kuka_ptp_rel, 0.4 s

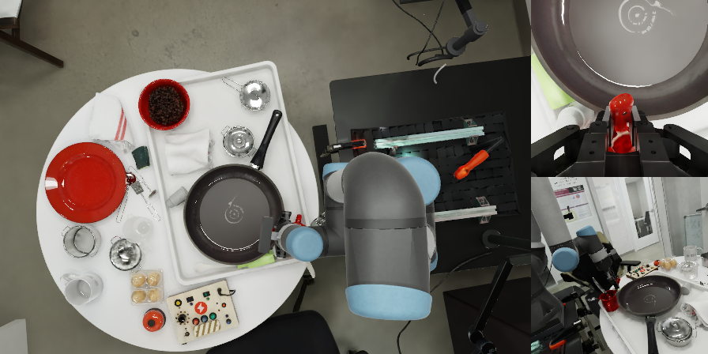R joints -186 -66 158 -191 -92 9, 314 95 133, 17 -5 -98, -26 -96 0, 15. Camera 354 -11 1371, -2 -5 -100, -99 14 1

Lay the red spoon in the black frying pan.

PTP_REL {A1 -0.34, A2 -4.12, A3 -0.69, A4 4.85, A5 0.15, A6 -0.31}
GRIP(0.2)
